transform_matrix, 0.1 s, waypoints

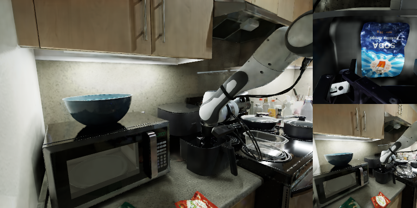R 662 -171 68, 12 -2 -99, 4 100 -1, 88. Camera 167 500 468, 81 -57 -15, -58 -81 -3
matrix: -0.992 0.043 0.121 0.662 0.041 0.999 -0.018 -0.171 -0.121 -0.013 -0.993 0.068; gripper: 0.088

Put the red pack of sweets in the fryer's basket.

matrix: -0.994 0.040 0.105 0.652 0.040 0.999 -0.005 -0.169 -0.105 -0.001 -0.994 0.143
